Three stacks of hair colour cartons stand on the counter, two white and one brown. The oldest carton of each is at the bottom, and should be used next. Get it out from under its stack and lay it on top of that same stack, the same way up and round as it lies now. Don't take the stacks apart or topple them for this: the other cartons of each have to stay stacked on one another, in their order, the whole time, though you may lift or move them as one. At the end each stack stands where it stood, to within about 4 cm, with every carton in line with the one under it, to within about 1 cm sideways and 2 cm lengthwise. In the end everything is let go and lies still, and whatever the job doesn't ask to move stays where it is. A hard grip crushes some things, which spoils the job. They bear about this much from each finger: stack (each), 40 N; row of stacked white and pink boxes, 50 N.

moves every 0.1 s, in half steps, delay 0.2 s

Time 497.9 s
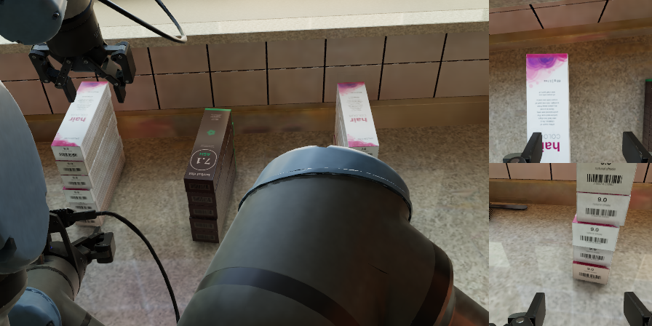C544 R429685400489550586599500513073 L445645433502599517599500490074

R622498456504522501500 L644498464503506501500
R640496471505524503500 L638498465
R652496484506526500500 L600496473500504500500
R653498488506526500500 L572496482
R632498493506524500500 L531500490
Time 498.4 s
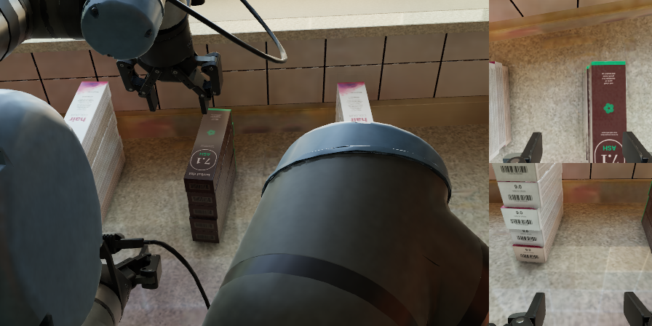C544 R452685392500548588600500500073 L477645425502598517599501485074

R612500497504520501500 L517502495
R566500498504512501500
R539500498502508499500
R510500499
R504502499
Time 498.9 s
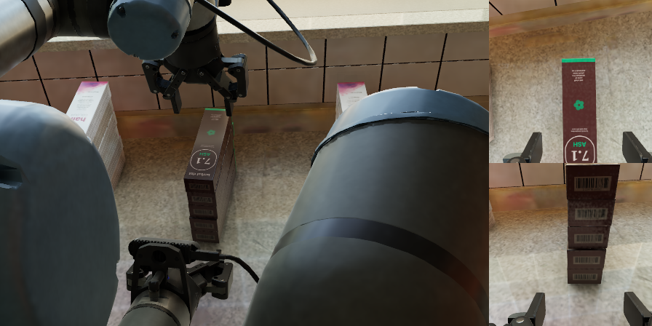C544 R477685390514544589599500484073 L483645423502599517599500485074

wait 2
R501498504
R500498508
R504498526501498502500
R506500540
R511504562
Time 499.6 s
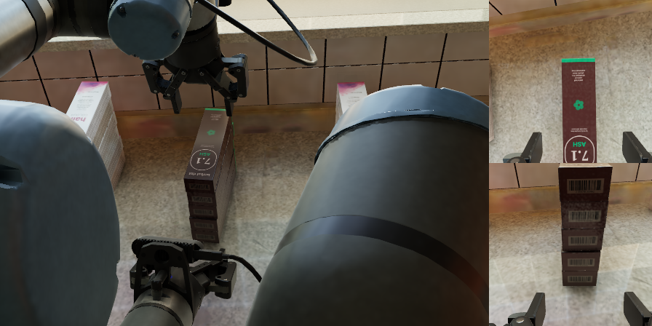C544 R478684391515544589599500484073 L483645423502599517599500485074

R512504572
R512504578
R512504574
R509504556
R506504540
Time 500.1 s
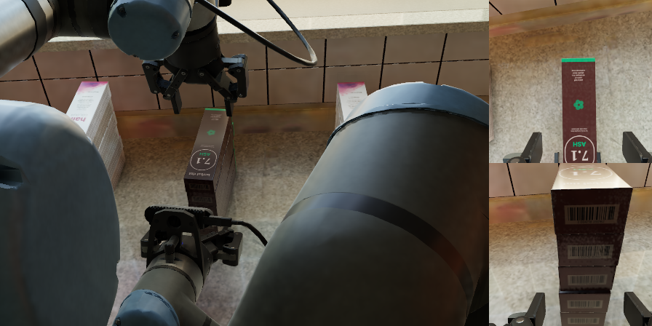C544 R480684405514544589599501484073 L483645423502599517599500485074

R502504518
R500504508
R501506502500498500460
R501504502500498500460
R501506502500498500460
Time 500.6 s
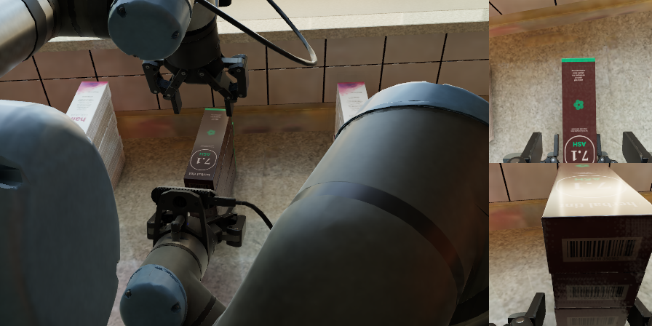C544 R481684412514544589599501484072 L483645423502599517599500485074

R500502500499500498460
R500502500500500500460
R500502500500500500460
R500502500500500500460
hold
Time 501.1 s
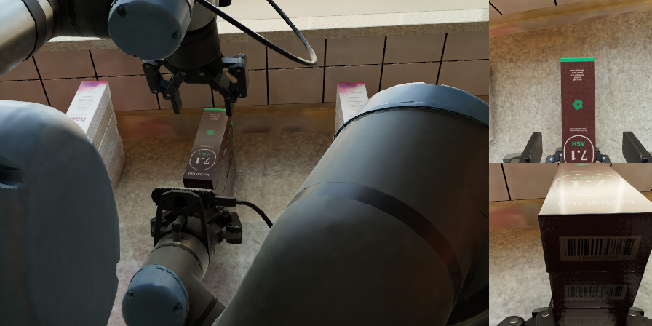C544 R481684412513544589599501485044 L483645423502599517599500485074

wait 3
R500500500
R500498500
R500492500
R500486500
R503482495
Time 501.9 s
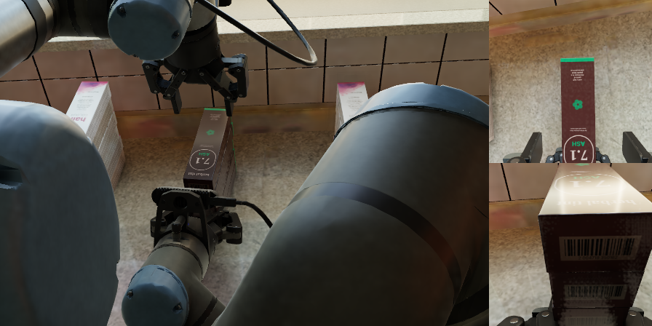C544 R481684412513544589599501485044 L483645423502599517599500485074

R503480491
R508486472
R512490458
R522492435
R528492420
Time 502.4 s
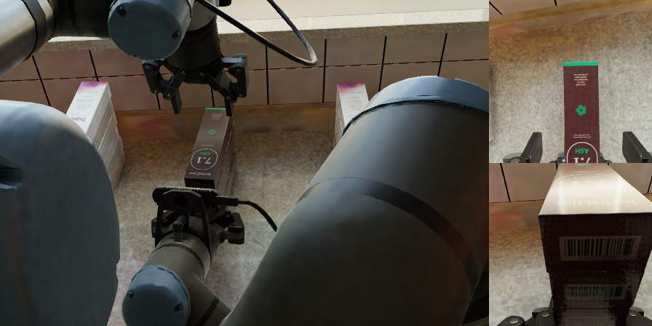C544 R483683409514544589599500485044 L483645423502599517599500485074

R531492404
R534492399
R535490397
R535492397 L500502500
R531494404 L498524501
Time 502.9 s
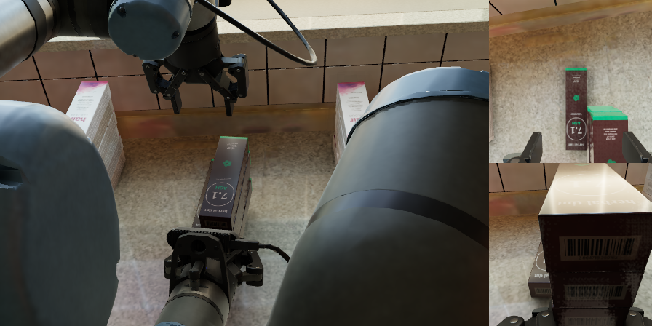C544 R490683390514544589599500485044 L483645423502599517599500485074

R531496411 L498546501
R523500432 L498590501
R518504444 L496622501
R508508470 L496634501
R505506482 L496624501
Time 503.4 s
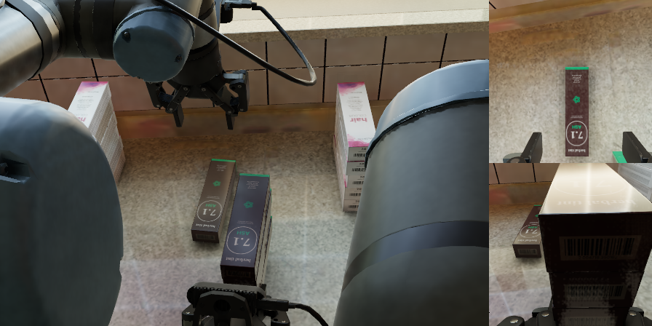C544 R497683370514544589599500485044 L483654423502599517599500485074

R499502496 L498586501
L498554501
L498520501
L498512501
L498506501
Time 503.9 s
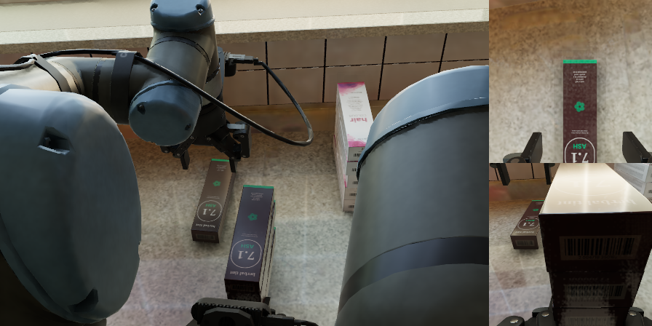C544 R497684367513544589599500485044 L483674423502599517599500485074

L500506500
L500506500
L500506500
L500504500
hold
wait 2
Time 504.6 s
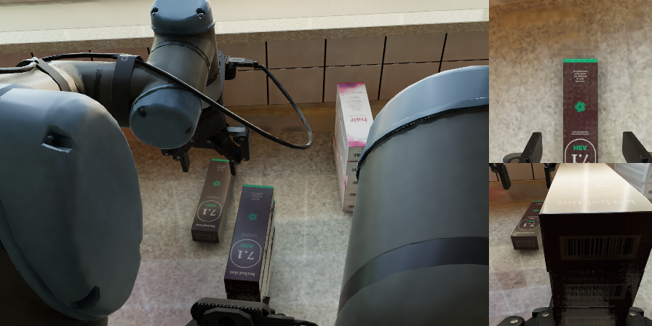C544 R497684367513544589599500485044 L483675423502599517599500485074

R500500500 L501504502
R500502500 L501510502502502499500
R500506500 L501532502
R502512499 L503550501
R502516499 L502568499
R502516499 L502572499
R500512500 L499564498
R500508500 L500552500
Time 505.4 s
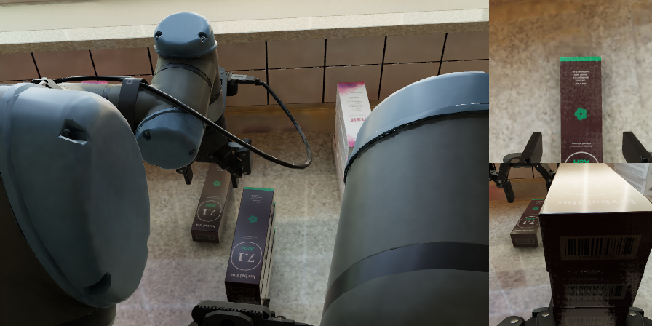C544 R497686367513544589599501485044 L483684424503598518599500484074

L500530500
L500516500
L499504498500500500460
L501502497500500500460
L499502498500500500460
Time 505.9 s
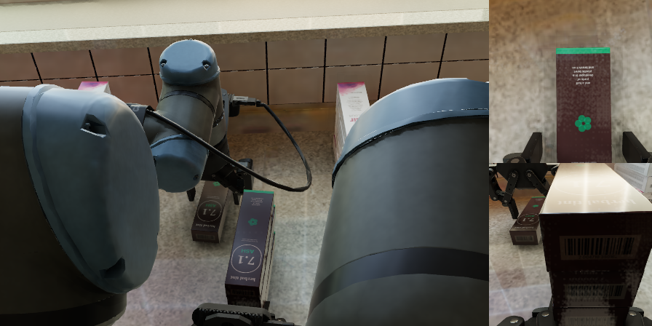C544 R497687367513544589599501485044 L483693424503598517599500484074

L500500500500500500460
L500500500500500500460
L500500500500500500460
L500490500500500500460
L500482500
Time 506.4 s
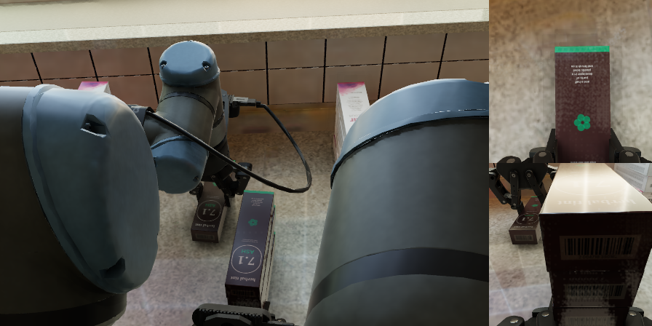C544 R497687367513544589599501485044 L483693424503598518599500484043

L500440500
L501402502
L501368504
L502362506501498502490
L502366506
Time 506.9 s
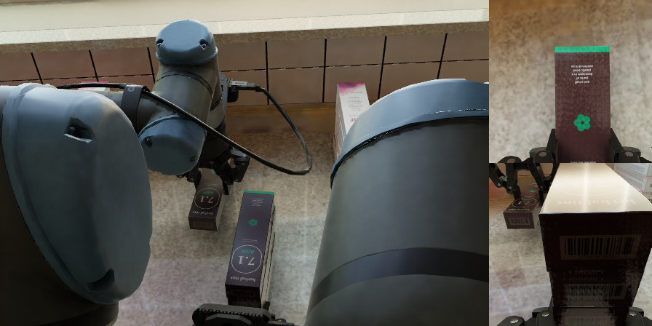C544 R497687367513544589599501485044 L483685423503599517599500484043

L501380504
L500422500
L501454502
L500482500
L501488502
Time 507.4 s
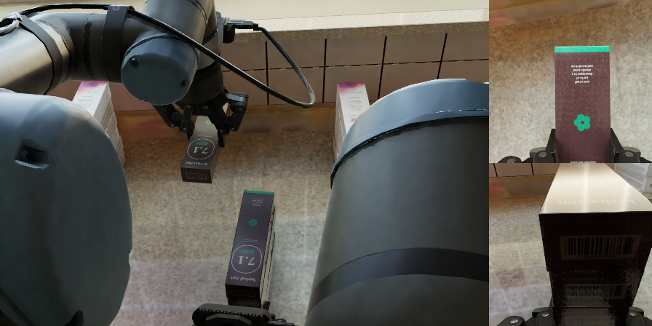C544 R497687367513544589599501485044 L483659424502599517599501485043

L500492500
L500494500
L500494500
L500494500
L500494500
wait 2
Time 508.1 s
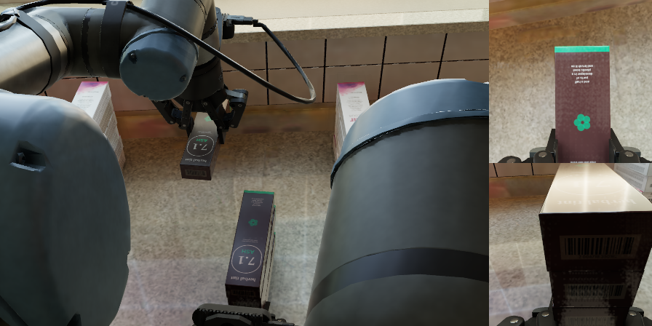C544 R497687367513544589599501485044 L483658424502599517599501485043

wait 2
R499500504
R498500507
R491500526
R485500540
R475500568
R470500585
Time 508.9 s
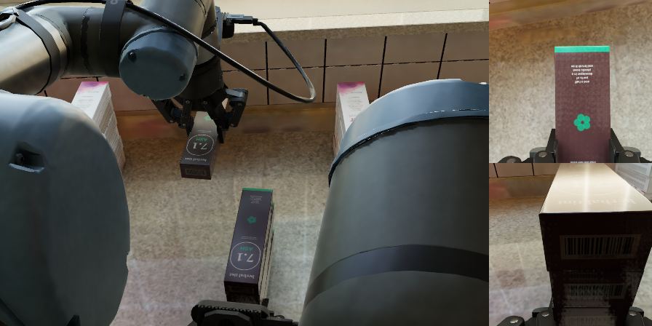C544 R497687370513544589599501485044 L483657424502598517599501485043

R464500601
R465500603
R463500604
R465500603
R466500599
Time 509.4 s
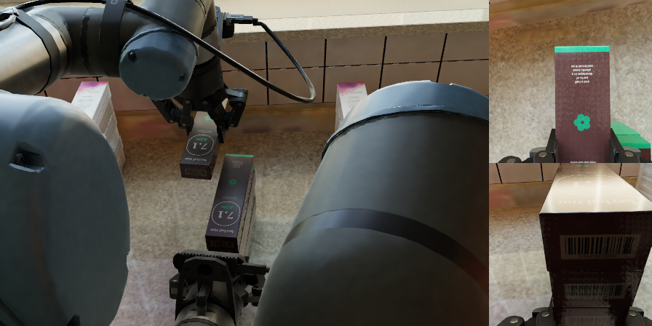C544 R490687387513544589599501485044 L483657424502598517599501485043

R468500594 L501500502
R475502573
R480504557 L501500502500498500490
R491510530496500501490 L503504501
R495514516494500502490 L503504503
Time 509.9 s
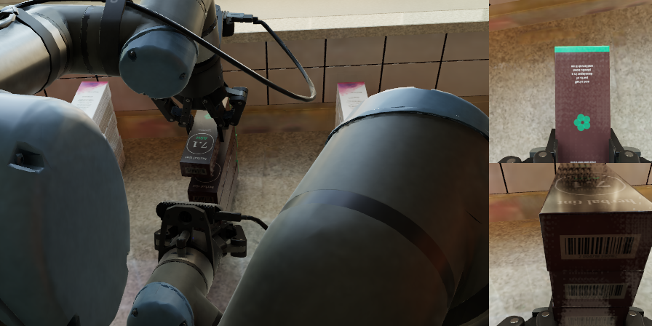C544 R482687409513544589599501485044 L483657424502598517599501485043

R499518504492500500490 L503504503
R499516503492500502490 L501504504
R501514502 L501506502499498498490
R500508500 L501508502
R500502500498500501529 L500518500
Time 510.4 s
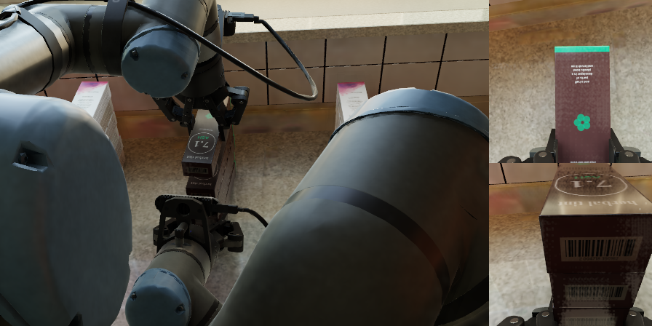C544 R481691412513547587599500485044 L483657425502598517599501486043

R500502500498500501529 L498528501
R498500492499500498529 L497538499
R498494486500500500521 L498538501
R493482450500500500509 L500528500
R488472422 L500518500
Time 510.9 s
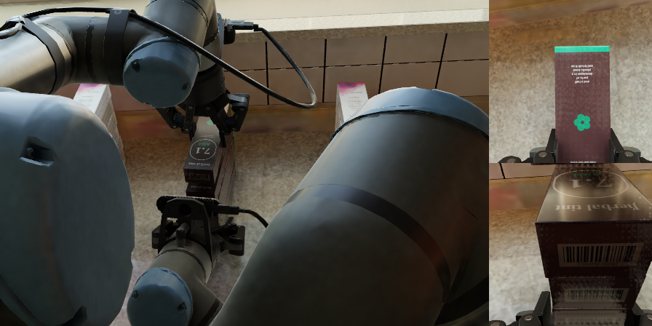C544 R482692412513549586599501485064 L484661425502598518599500486043

R484464400 L499510498500500500531
R484466402 L499508498500500500531
R489474430 L500506500500500500531
R491482459 L500504500500500500524
R496492487 L500504500500500500512
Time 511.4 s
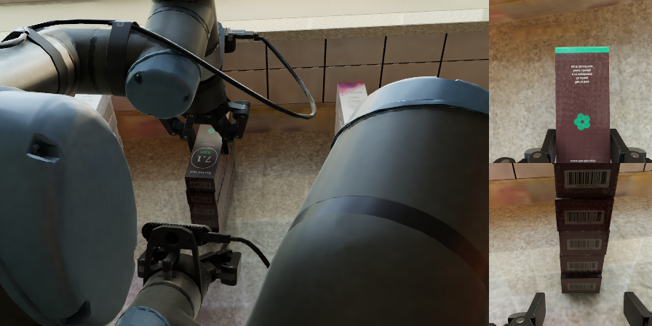C544 R479687396513549586599500485073 L483664425502598518599500486049

R498496494
hold
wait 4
R506492498 L500490500
R511484496 L500480500
R547450490 L499450496
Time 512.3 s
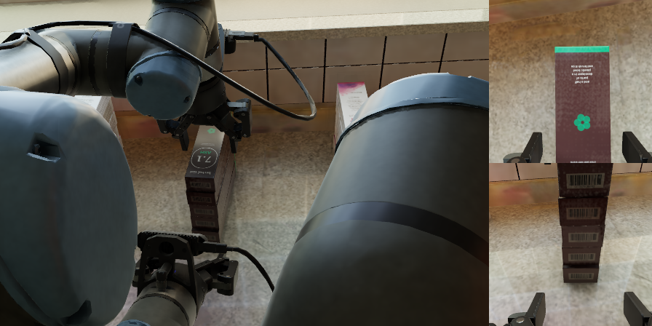C544 R478685391513549586599501485073 L483665425502598518599500486074

R575422485 L499424496506500500500
R604394484 L498428486515498500500
R608388489 L497450478521496500500
R613386500496500501500 L495476464529496497500
R614386509494498500500 L494484460535496498500
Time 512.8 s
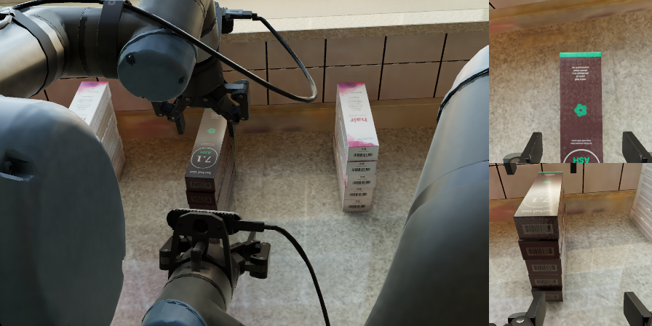C544 R492671388513549586599501485073 L483655423502598522599501487074

R618396528484498501500 L491490452541494496500
R620404542477496501500 L493490452543494497500
R625430566465494502500 L492492446545494496500
R627448580459492504500 L493492444545494496500
R614476598451492505500 L492492440549492495500
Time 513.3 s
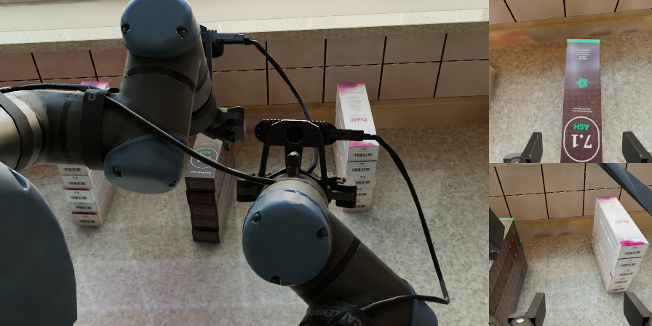C544 R519647393511559580599500487073 L482653413503587549600502491074

R598488606449492505500 L495490437553492496500
R560500613447492504500 L516508438553492496500
R537506612447490504500 L538524442551494497500
R511504601451492503500 L577566459539494496500
R509506589457492503500 L599588473529496497500
